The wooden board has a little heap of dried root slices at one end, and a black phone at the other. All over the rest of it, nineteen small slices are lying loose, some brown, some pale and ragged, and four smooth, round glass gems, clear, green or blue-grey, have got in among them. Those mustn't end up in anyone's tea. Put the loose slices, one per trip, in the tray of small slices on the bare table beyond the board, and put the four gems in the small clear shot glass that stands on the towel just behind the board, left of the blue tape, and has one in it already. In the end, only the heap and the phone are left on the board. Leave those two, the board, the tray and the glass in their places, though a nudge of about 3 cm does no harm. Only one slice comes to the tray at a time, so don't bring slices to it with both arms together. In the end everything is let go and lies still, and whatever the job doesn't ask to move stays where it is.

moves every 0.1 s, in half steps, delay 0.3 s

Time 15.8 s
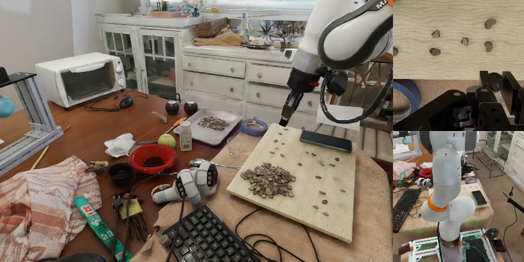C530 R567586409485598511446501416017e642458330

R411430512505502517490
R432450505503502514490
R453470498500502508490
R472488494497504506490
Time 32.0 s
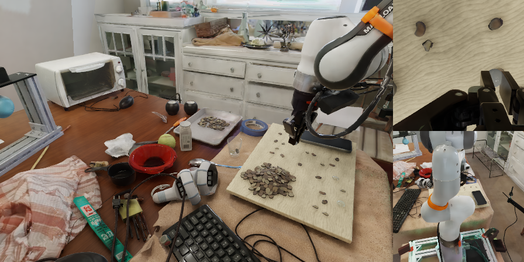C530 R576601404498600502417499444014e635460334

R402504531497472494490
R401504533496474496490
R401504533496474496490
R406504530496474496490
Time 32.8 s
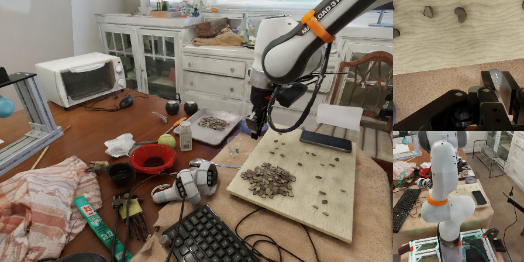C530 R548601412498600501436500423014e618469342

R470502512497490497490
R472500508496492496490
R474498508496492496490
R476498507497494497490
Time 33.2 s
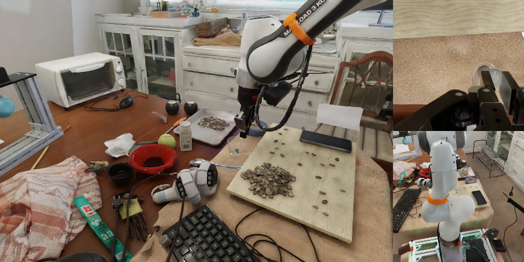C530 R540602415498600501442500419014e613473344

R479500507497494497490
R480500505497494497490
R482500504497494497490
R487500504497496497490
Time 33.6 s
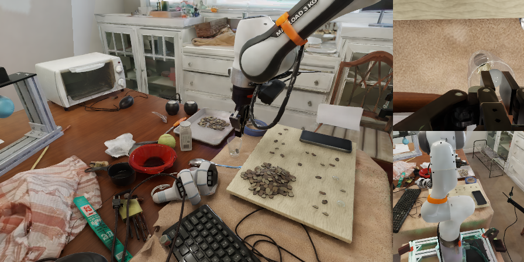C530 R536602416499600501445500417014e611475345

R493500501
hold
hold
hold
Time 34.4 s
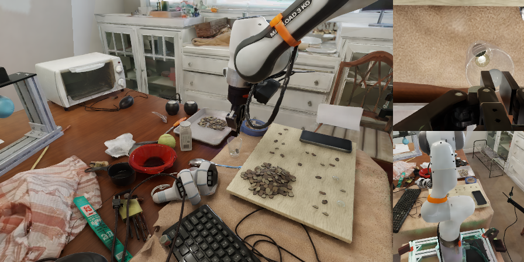C530 R533602417499600501447500415014e609476346

hold
hold
hold
hold
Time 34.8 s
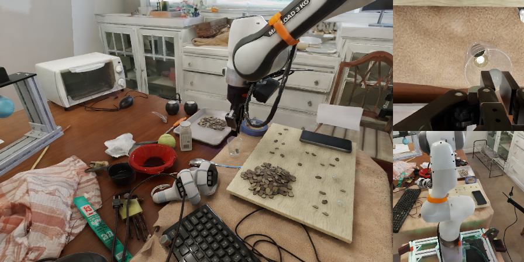C530 R533602417500600500447500415014e609477346

R500510500
R501518501
R501524501
R500526503
R499522504
R494520506
R493520507
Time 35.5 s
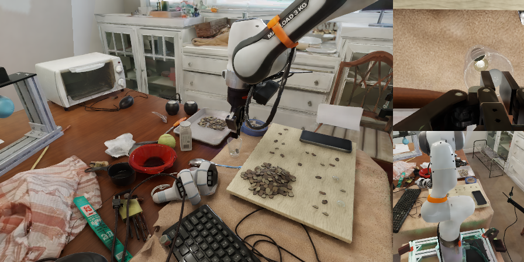C530 R534604417501600499447500415014e608477347

R493516507
R493514507
R493510507
R491508508504500504514
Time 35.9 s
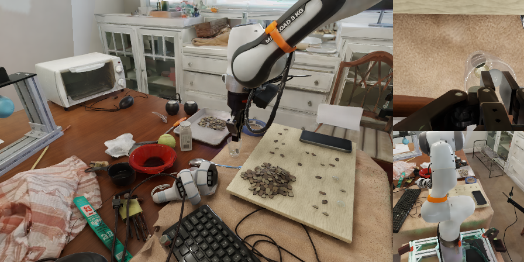C530 R534607416502600498447499415014e607479347

R491506508
R491504508
R493504507504500504496
R493504507504500504489
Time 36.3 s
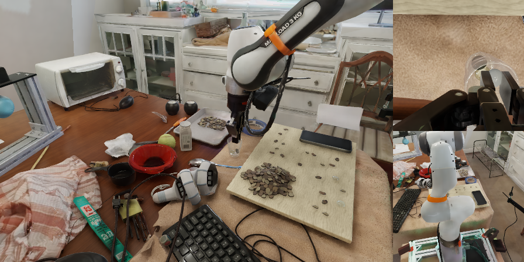C530 R535608416502600498447499415018e606479348

R496504504503500503491
hold
hold
hold
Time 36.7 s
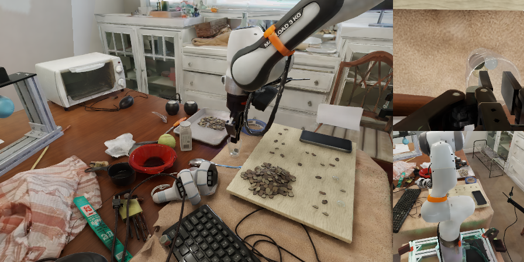C530 R534609417501600499447500415017e606479348

hold
R503498497
R503498497
R503498497
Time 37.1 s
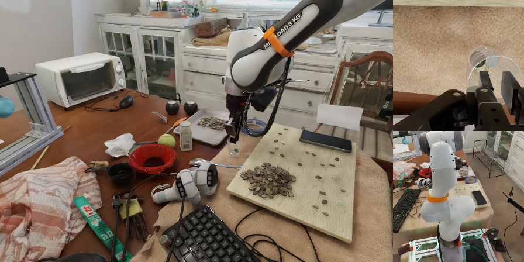C530 R533609418500600500447500415017e606479348

R503498497
R503498497
hold
R501496499
R516476490
R531456481
R556454465500502500500
R576458454
R590470449501504499514
R597482447503504497514
R598488446503502497511
R597490445
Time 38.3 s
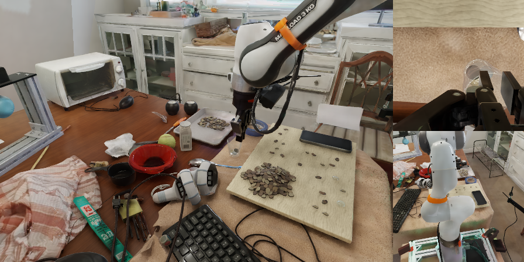C530 R539605413499600499446499416018e611474345

R594488445504504499500
R593486443
R591486445
R591484445503506500500
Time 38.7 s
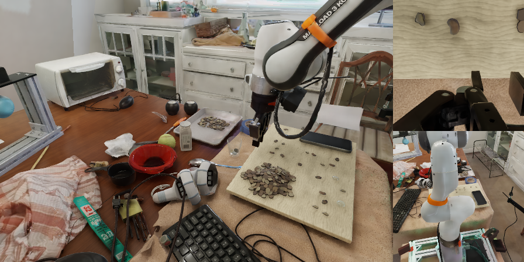C530 R552605406500600499445499416031e619468341

R588484445503506500500
R587484446503506500500
R586484447503506500500
R586484447503508500500
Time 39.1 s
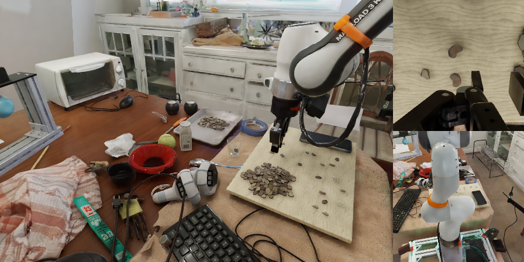C530 R565605399500600499445499416031e628463336

R584484449503508500500
R585484450503508500500
R584484452504508501500
R584484454504508501500
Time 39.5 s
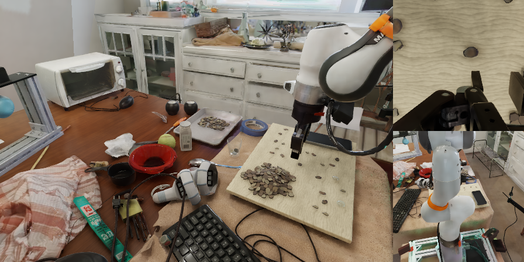C530 R577605391500600498444499417031e637459331

R560484470504508501500
R553488474503508503500
R546494478503506503500
R545500481504506501500
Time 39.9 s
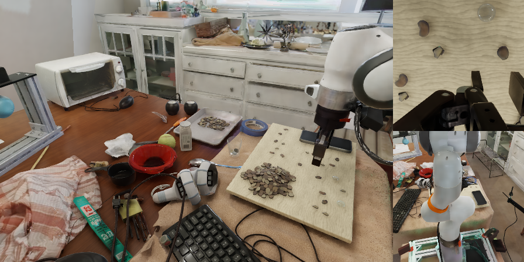C530 R589605383501600498443499418031e647457326

R534498489504506501500
R524504493504506501500
R514508500504506501500
R513512504503506500500
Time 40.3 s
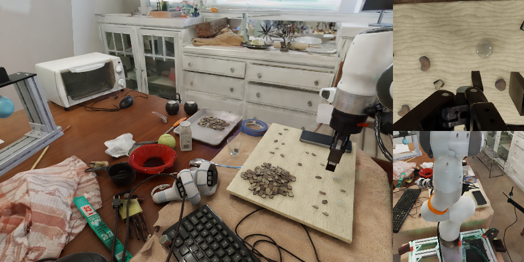C530 R596606378501600498443499418031e653456323

R511512506503506500500
R511514509503506500500
R510516510503506497500
R510518513503506497500
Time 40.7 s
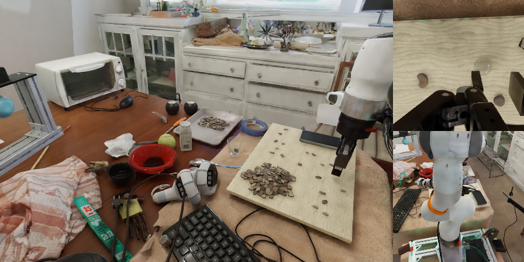C530 R599607376499600499442499418031e655456322

R510518513503506497500
R505512514503506497500
R504508516503506497500
R503504517
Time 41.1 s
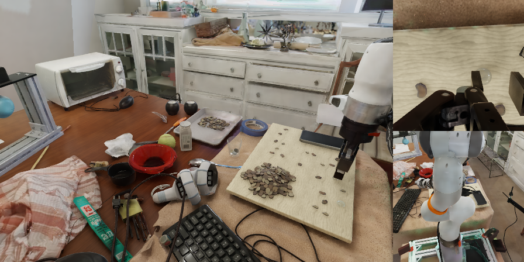C530 R600609374499600499442499419031e654456322

R500502517
R500502517
R500500517
R501500516
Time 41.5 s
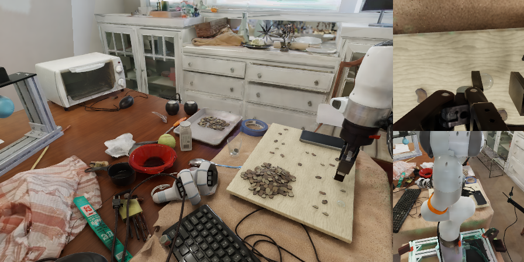C530 R601611374499600499442499419031e653456323

R500500514
R497500511
R497500506
hold
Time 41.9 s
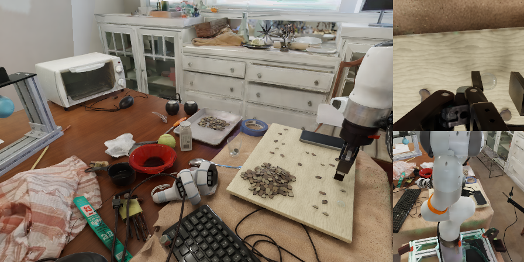C530 R601611375500600500440500420031e653456323

hold
hold
hold
hold
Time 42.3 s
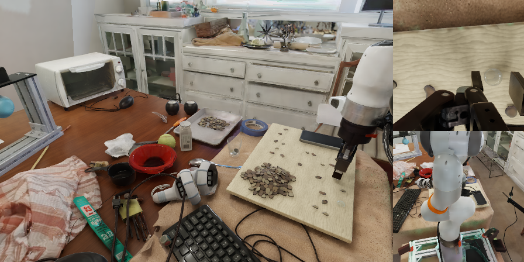C530 R601611377500600501439501420031e652456324

R499504499
R499510499
R499514499
R499518499
R497522500
R496520499
R494514500
R494508500
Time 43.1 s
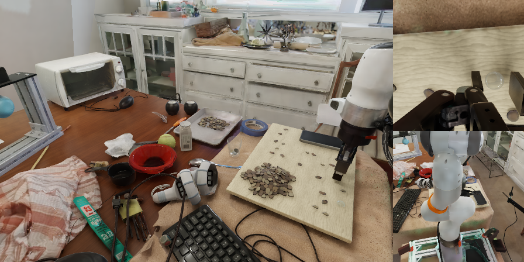C530 R601612377501600501439501420031e650457325

R492504500
R493502498
R493502498
R496502499
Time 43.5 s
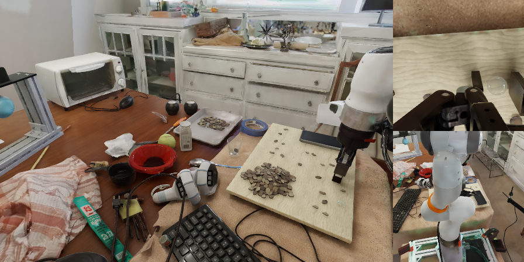C530 R602614377501600501440501420031e648457327

hold
hold
hold
hold
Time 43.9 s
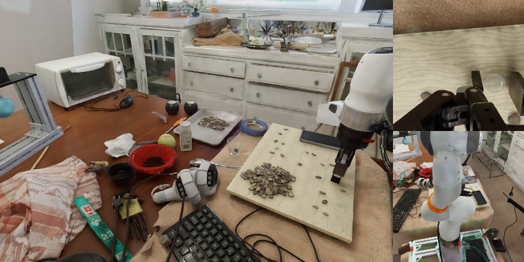C530 R601614376501600501439501421031e647457327

hold
hold
hold
hold
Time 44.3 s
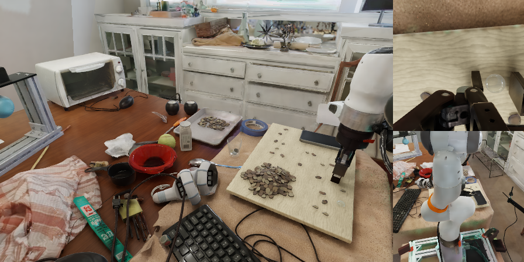C530 R601615377500600500439501420031e647457328

R499500499499500501469
R499500499499500501469
R500500500500500500472
R500500500500500500481
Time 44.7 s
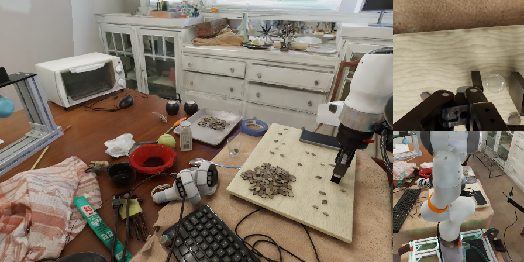C530 R601615377500600500440500420030e647457328

R500500500500500500484
R500500500500500500484
R491474506500498500484
R483448511
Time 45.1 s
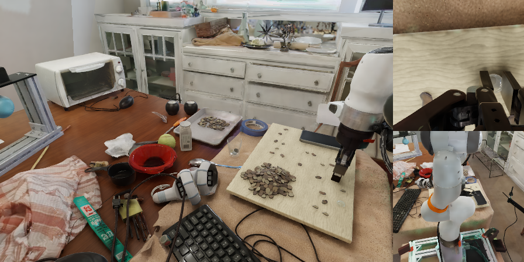C530 R601614377500600500440500420016e648457327

R464432521
R452422528499496499490
R437432533
R430450534
R425470537497498497490
R423486539496498496490
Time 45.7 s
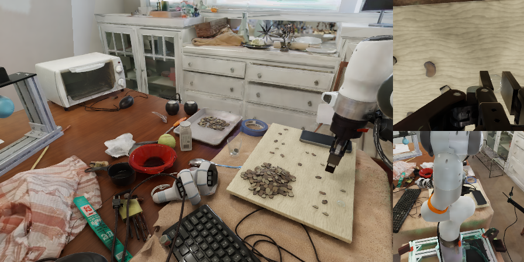C530 R595608381499600501441500419016e650457325

R422498543496496493490
R422506546496496493490
R420508547496496493490
R419508548496498493490
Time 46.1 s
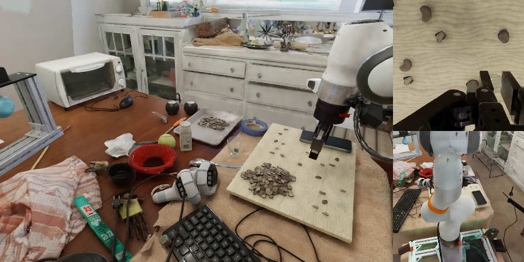C530 R584602387497600502442500419016e647457326

R419508548496498493490
R419506548494496494490
R417506547494496494490
R417504547494496494490
